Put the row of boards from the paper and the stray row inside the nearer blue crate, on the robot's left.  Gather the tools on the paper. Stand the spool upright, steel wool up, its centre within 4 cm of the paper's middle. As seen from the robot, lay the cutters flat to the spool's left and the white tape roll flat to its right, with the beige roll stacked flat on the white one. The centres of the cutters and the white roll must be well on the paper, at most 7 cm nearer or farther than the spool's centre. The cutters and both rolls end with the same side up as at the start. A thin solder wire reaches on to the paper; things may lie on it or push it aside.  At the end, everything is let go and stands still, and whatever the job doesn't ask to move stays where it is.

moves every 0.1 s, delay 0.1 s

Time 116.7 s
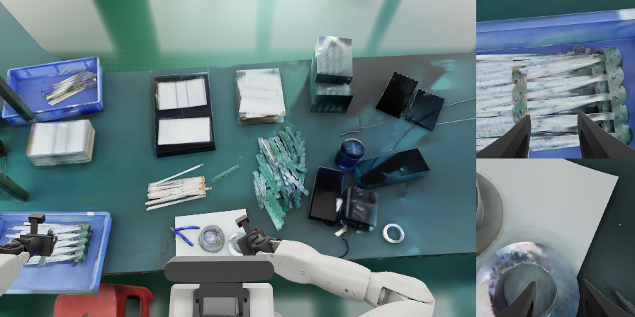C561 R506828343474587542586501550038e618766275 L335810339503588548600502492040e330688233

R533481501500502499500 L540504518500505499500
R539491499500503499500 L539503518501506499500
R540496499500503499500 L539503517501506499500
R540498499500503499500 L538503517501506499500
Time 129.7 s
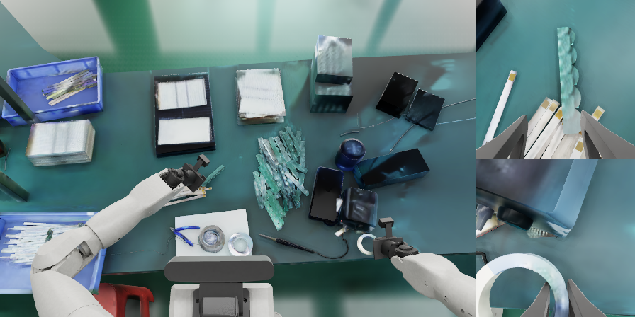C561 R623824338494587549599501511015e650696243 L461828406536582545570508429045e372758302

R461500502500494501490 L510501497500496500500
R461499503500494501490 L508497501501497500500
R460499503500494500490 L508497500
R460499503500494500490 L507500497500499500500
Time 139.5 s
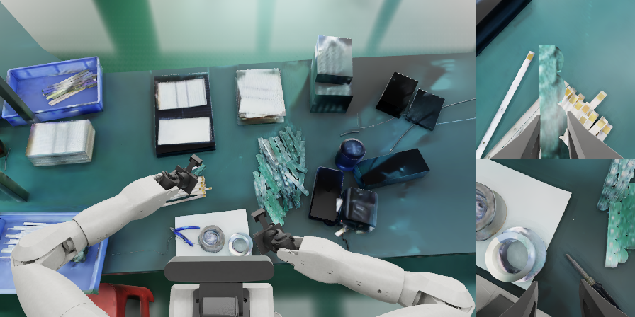C561 R517806340473586544586502551035e631750273 L451823401530582550579508440022e361744302

L464493482500494499500
L464494483500494499500
L463494482500493499500
L464494481500493499500e479493470
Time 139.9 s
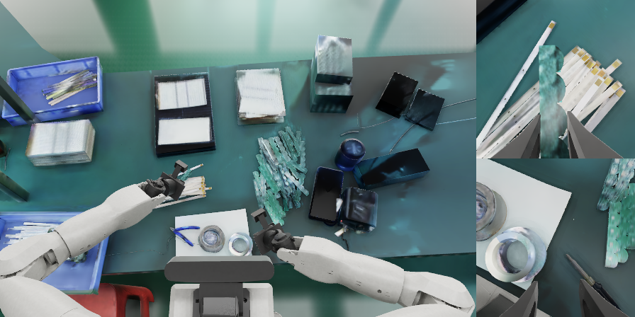C561 R517806340473586544586502551035e631750273 L438820394527581552584507446022e352740292

L464494481500493499500e480493469
L463497479500493500500
L465499477499493500500
L465496479500493499500
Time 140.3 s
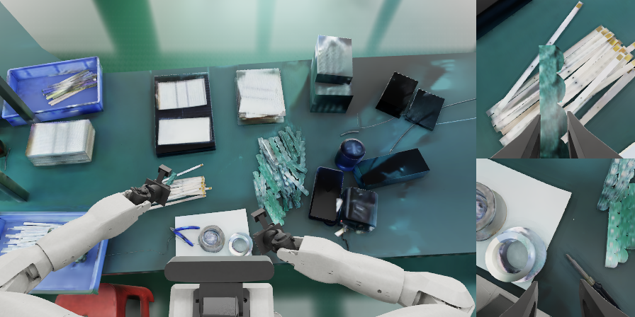C561 R517806340473586544586502551035e631750273 L427818389523581555588506454022e346737283

L465494482501493499500
L464493483501493500500
L463494482500492500500
L464493480500492499500
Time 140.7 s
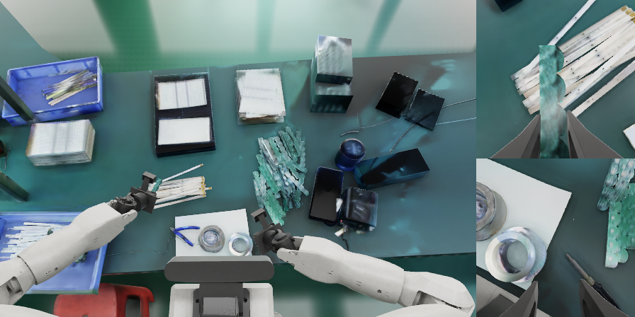C561 R517806340473586544586502551035e631750273 L413816381518580557593505463022e339730272

L465493481500493499500
L464494481500493500500
L464494481500493500500
L465494481501494499500
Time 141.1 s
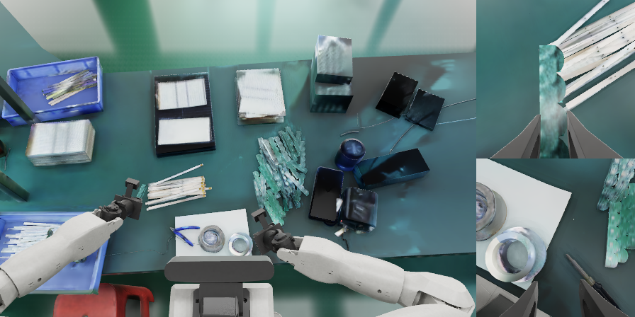C561 R517806340473586544586502551035e631750273 L401814375514580558596504471022e335724264

L464496481501494499500
L463497480500494500500
L465498479499494500500
L466499479500494500500
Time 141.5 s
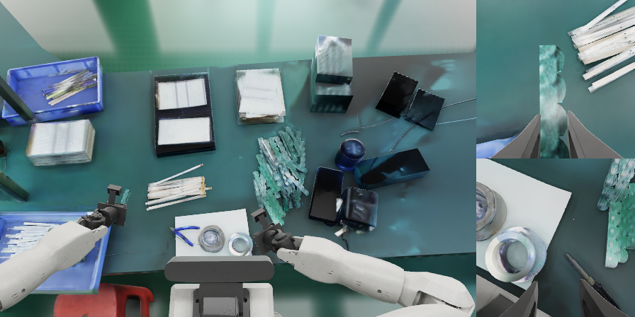C561 R517806340473586544586502551035e631750273 L388813368510579560598504479022e332716256

L465500480500495500500
L466501479500495499500
L465500480500496500500
L463500480500497500500
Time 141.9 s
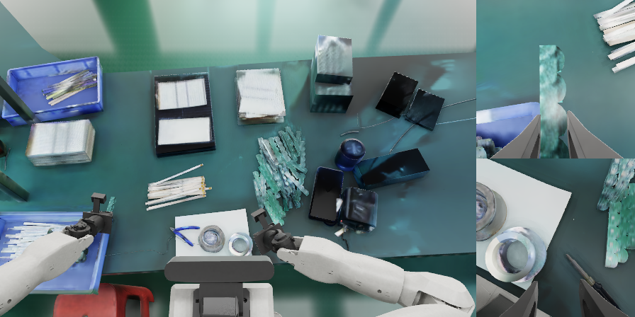C561 R517806340473586544586502551035e631750273 L375813360507579561599503486022e330708247

L464500480500497500500
L462500480
L462500480
L463500481
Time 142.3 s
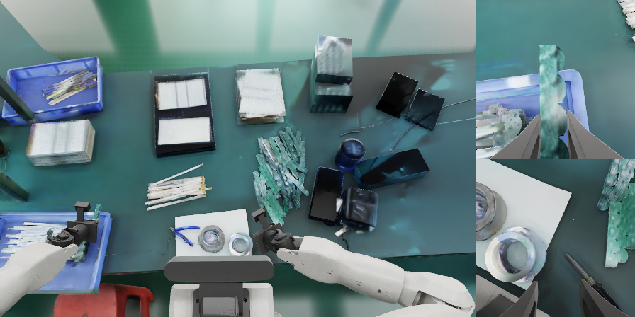C561 R517806340473586544586502551035e631750273 L363814352507579561599501488022e329702241

L462500481e500477490
L462500481e500477492
L462502477e501477492
L457507471e501478491
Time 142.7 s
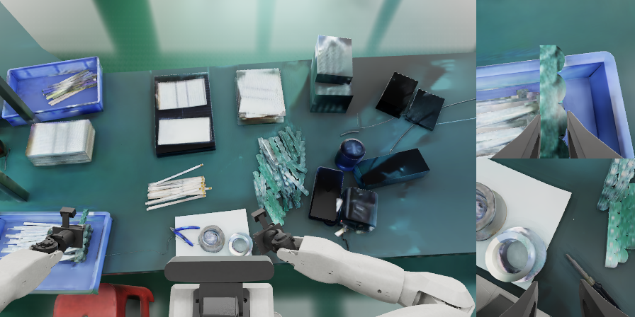C561 R517806340473586544586502551035e631750273 L354813348508578563599500487022e329696237

L452510470498499503500
L462510480
L474509489
L481508493
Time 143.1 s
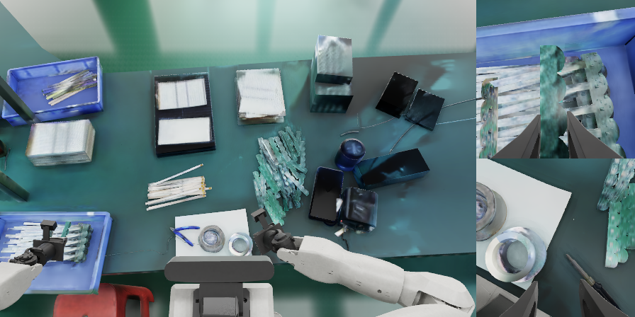C561 R517806340473586544586502551035e631750273 L338817339505579561599503489022e329691235

L489505496
L494508497
L496510499
L496511500
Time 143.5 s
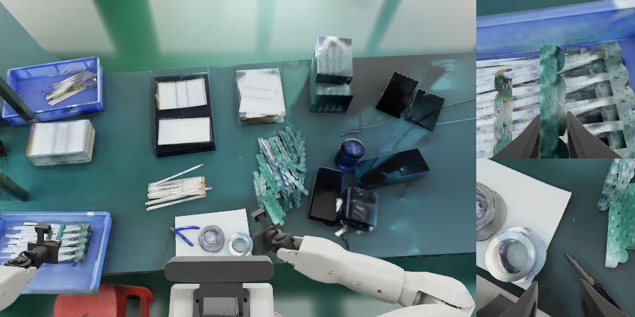C561 R517806340473586544586502551035e631750273 L334820338505579561599503489022e329692235

L496509499
L497507499
L498505500
L498506500
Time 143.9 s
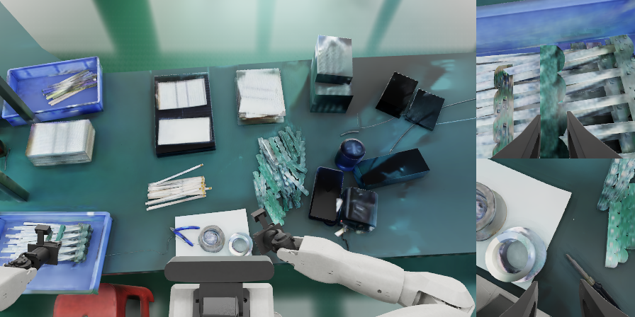C561 R517806340473586544586502551035e631750273 L332823337504579561599503489022e329694236

L498507500
L498506500
L499504500500500500519
L500501500500500500519
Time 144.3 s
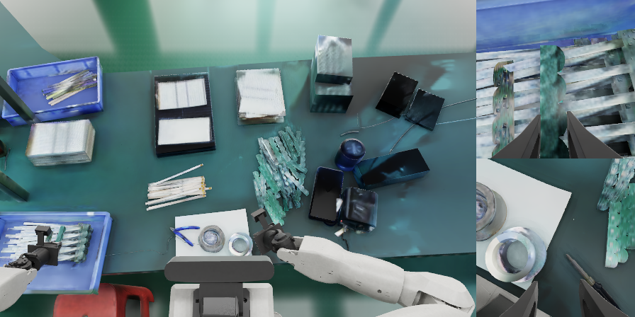C561 R517806340473586544586502551035e631750273 L331825337505579561599503489027e329695237

L500500501500500500513
hold
hold
hold
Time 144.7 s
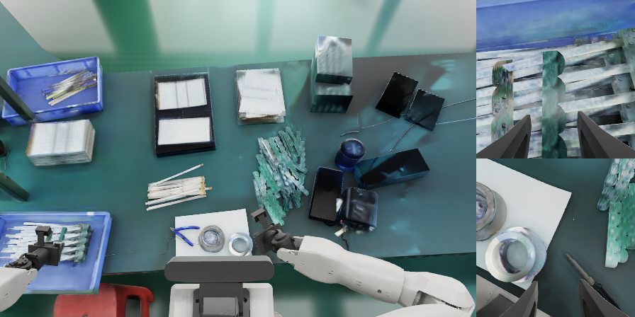C561 R517806340473586544586502551035e631750273 L332825337505579561599503489040e329694237

L501491500
L502483500
L505473499
L506464501
L514466501
L522472500
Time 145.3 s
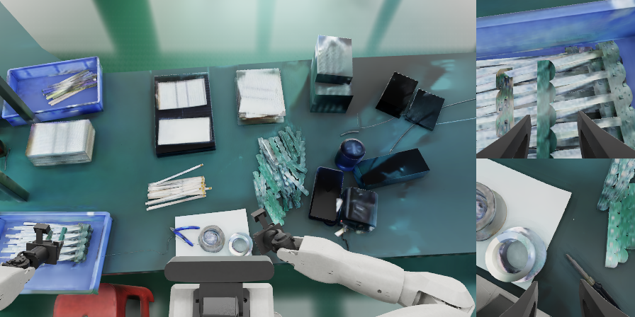C561 R517806340473586544586502551035e631750273 L335814337504579561599504488040e330689234

L520484499
L514492499
L507496500
L504497500
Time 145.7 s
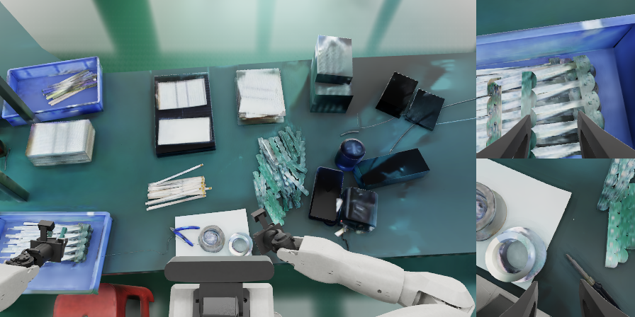C561 R517806340473586544586502551035e631750273 L341810337505579561599503488040e330685232

L503498500
hold
hold
hold
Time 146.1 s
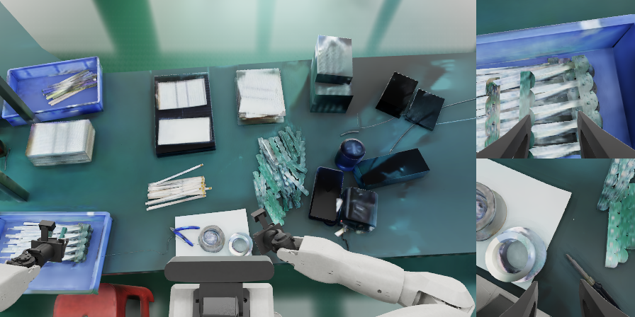C561 R517806340473586544586502551035e631750273 L342810337505579561599503488040e330685232

hold
hold
hold
hold
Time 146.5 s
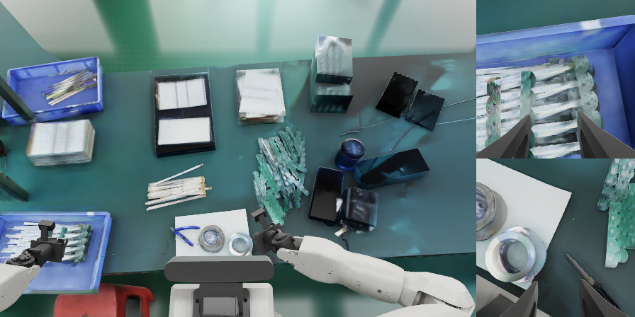C561 R517806340473586544586502551035e631750273 L341810337505579561599503488040e330685232

hold
hold
hold
hold
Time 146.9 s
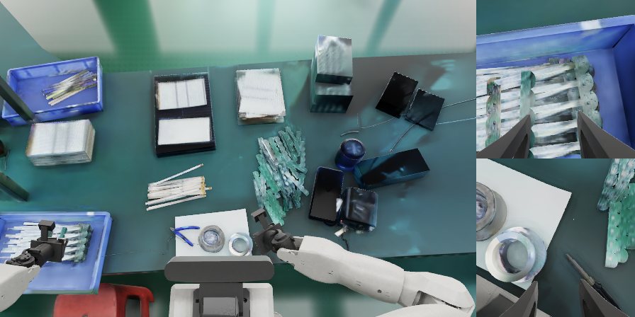C561 R517806340473586544586502551035e631750273 L341810337505579561599503488040e330685232

hold
hold
hold
hold
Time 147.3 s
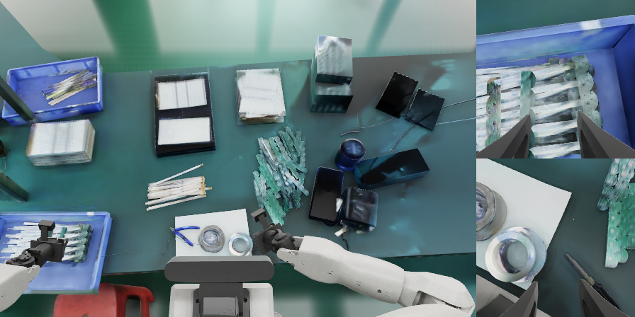C561 R517806340473586544586502551035e631750273 L341810337505579561599503488040e330685232

done
